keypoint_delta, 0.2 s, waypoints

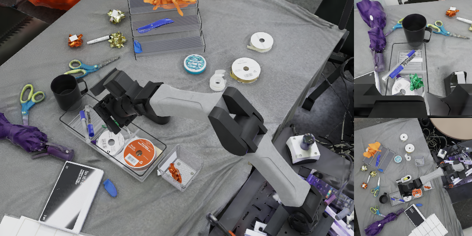R -176 1060 651, -56 76 33, 59 8 81, 60. Camera 1151, 0 85 53, 100 0 0

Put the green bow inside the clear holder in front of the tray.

R489512507506504501501504493
